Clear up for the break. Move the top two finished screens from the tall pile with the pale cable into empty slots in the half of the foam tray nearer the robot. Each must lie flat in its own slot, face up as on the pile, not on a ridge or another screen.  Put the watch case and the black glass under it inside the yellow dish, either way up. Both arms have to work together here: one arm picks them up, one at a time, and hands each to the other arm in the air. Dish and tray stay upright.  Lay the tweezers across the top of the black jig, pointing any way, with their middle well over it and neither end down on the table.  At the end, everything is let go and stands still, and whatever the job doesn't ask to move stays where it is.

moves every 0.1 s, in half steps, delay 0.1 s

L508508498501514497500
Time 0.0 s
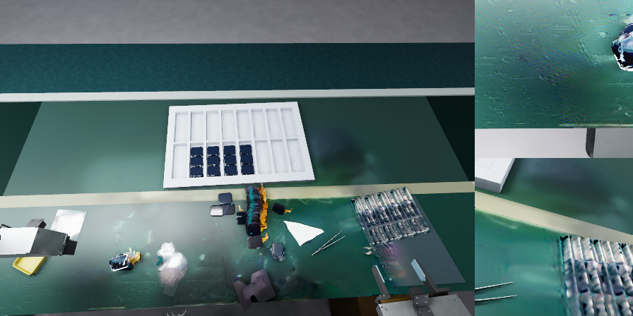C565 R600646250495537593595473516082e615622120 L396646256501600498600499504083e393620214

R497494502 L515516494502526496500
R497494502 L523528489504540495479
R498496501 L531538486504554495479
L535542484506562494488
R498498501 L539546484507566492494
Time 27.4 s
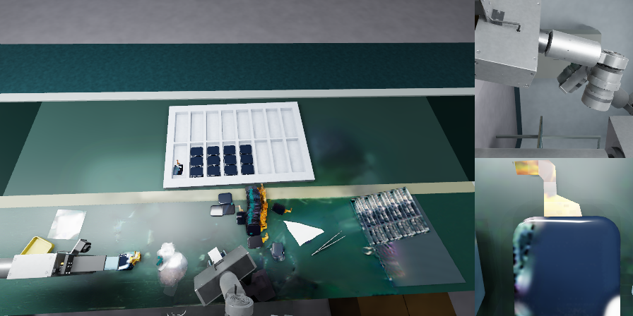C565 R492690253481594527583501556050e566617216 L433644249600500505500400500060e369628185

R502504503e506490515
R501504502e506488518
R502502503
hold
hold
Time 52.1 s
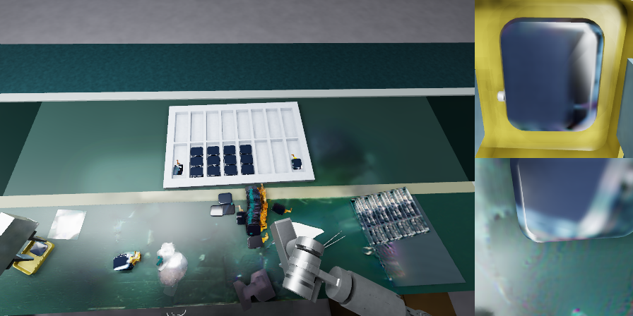C565 R539689258500600500527500404058e589621221 L352687258501600500534500594045e353611195

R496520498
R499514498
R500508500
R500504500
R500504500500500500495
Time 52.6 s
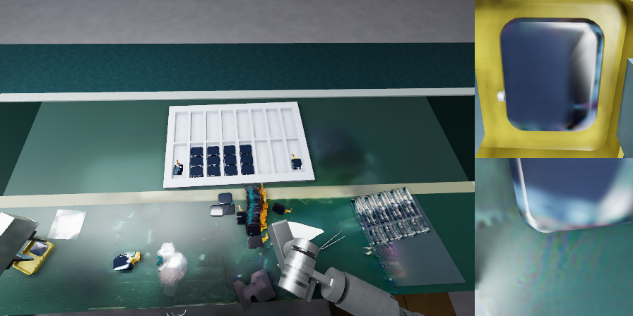C565 R539692257500600500528500404058e589621220 L352687258501600500534500594045e353611195

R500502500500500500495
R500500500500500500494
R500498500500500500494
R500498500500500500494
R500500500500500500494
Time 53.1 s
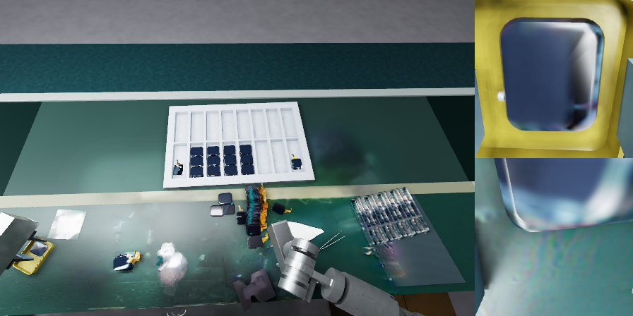C565 R538692257500600499528499404048e589621220 L352687258501600500534500594045e353611195

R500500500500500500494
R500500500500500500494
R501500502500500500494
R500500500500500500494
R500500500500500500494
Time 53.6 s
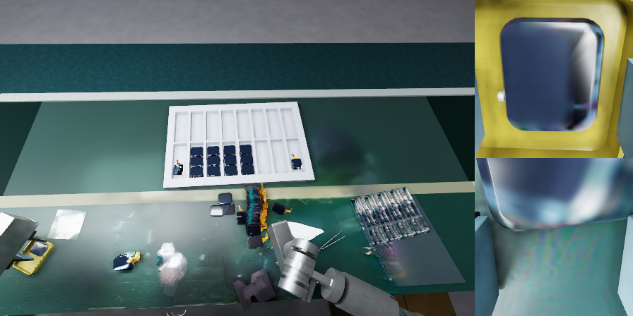C565 R538692257500600499528499404039e589621220 L352687258501600500534500594045e353611195

R500500500500500500494
R500500500500500500494
R500500500500500500494
R500500500500500500494
R500500500500500500494
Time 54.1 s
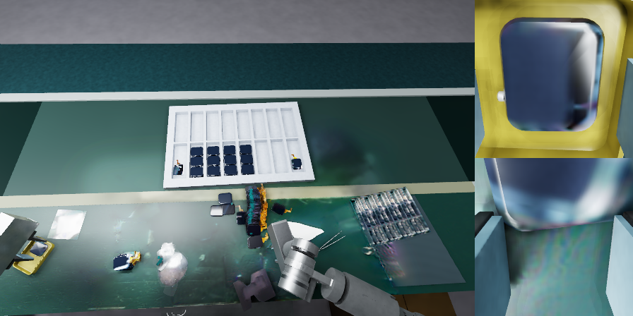C565 R538691257500600500528500404031e589621220 L352687258501600500534500594045e353611195

R500500500500500500494
R500500500500500500494
R500500500500500500494
R500500500500500500494
R500500500500500500494
